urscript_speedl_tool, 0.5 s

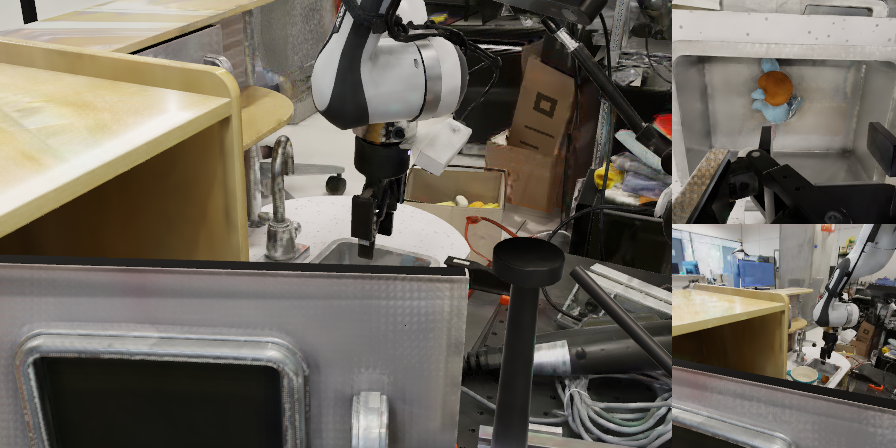R 57 540 1041, -4 100 2, -38 1 -93, 72. Camera 626, 0 44 90, 100 0 0

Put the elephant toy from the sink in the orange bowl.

speedl(in_tool([0.006, -0.042, 0.074, 0.02, 0.06, 0.20]), a=5)
rq_move(30)
